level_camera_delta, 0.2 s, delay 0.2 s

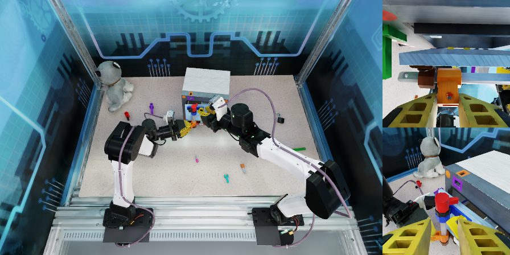R 44 727 504, -71 28 65, 68 0 74, 24. L -21 865 519, 97 -1 26, -1 -100 2, 19. Camera 984, -1 86 51, 100 1 0

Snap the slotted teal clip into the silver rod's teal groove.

R500500500500500500501 L498475511502511501481
